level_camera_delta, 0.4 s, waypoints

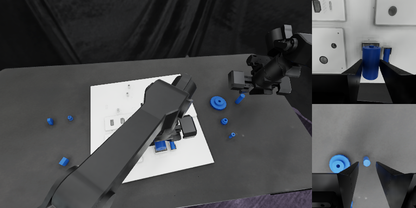R 349 464 348, 2 98 21, 99 0 -11, 33. L 28 479 171, -2 100 7, 98 0 21, 30. Camera 537, 3 85 53, 100 -4 0

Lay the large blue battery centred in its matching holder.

R500500500500500500501 L500505500500500499494
